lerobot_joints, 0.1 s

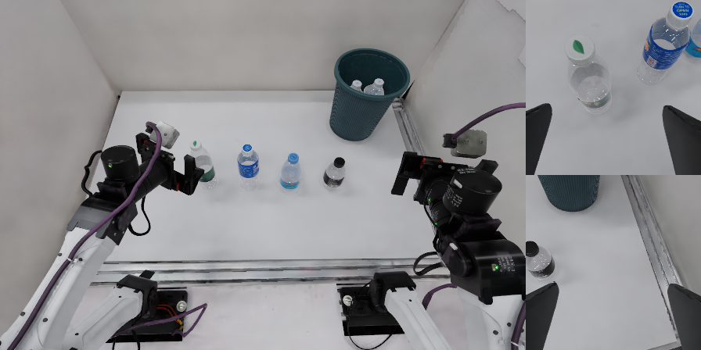R joints 2 36 64 -49 18 0, 203 -345 336, 91 -27 -31, -24 -96 12, 93. L joints -15 51 48 -19 15 5, 293 192 256, 81 -47 -36, -50 -87 2, 94. Camera -108 11 854, 52 -2 -86, -2 -100 1
{"right_j1.pos": 2.4, "right_j2.pos": 35.9, "right_j3.pos": 64.3, "right_j4.pos": -48.5, "right_j5.pos": 18.3, "right_j6.pos": -0.3, "right_grip.pos": 99, "left_j1.pos": -14.9, "left_j2.pos": 51.0, "left_j3.pos": 48.4, "left_j4.pos": -18.9, "left_j5.pos": 15.0, "left_j6.pos": 5.2, "left_grip.pos": 100}

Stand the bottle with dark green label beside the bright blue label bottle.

{"right_j1.pos": 2.4, "right_j2.pos": 35.9, "right_j3.pos": 64.3, "right_j4.pos": -48.5, "right_j5.pos": 18.3, "right_j6.pos": -0.3, "right_grip.pos": 99, "left_j1.pos": -17.5, "left_j2.pos": 51.3, "left_j3.pos": 54.1, "left_j4.pos": -33.5, "left_j5.pos": 8.0, "left_j6.pos": 2.9, "left_grip.pos": 100}
